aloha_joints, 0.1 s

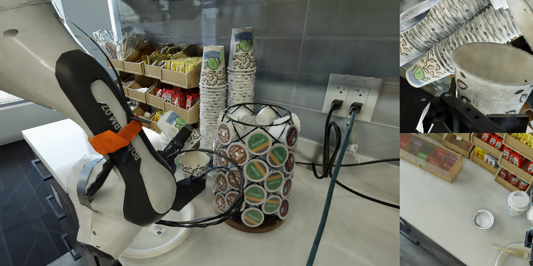R joints -40 22 3 -144 146 91 132, 573 -249 175, 98 -6 18, 18 58 -80, 78. Camera 52 -484 447, 85 31 -42, 33 -94 -2
[-0.704, 0.388, 0.053, -2.507, 2.550, 1.586, 2.302, 0.88]

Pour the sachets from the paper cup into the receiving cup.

[-0.707, 0.350, 0.048, -2.506, 2.510, 1.618, 2.356, 0.89]
